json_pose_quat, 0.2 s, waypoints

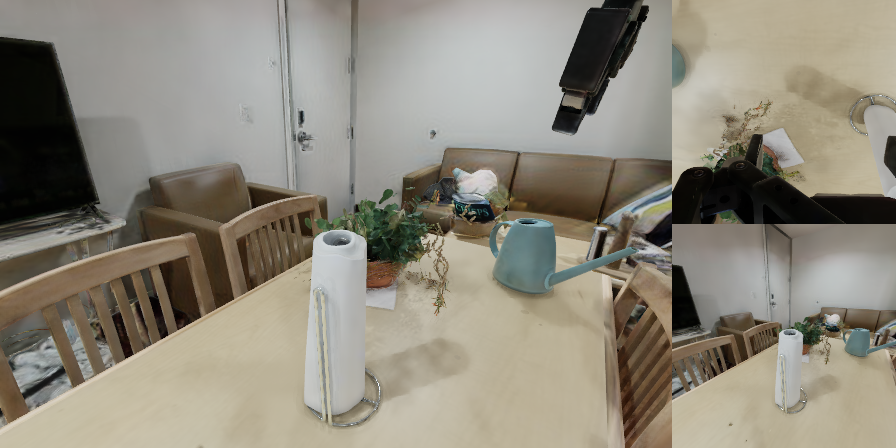R 494 66 434, 20 -15 -97, -15 97 -19, 84. Camera 353 495 458, 75 -56 -35, -60 -80 0
{"arm": {"position": [0.494, 0.066, 0.434], "rotation": [0.093, -0.085, 0.988, -0.086], "gripper": 0.084}}

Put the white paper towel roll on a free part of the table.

{"arm": {"position": [0.525, 0.110, 0.423], "rotation": [0.119, -0.094, 0.987, -0.056]}}
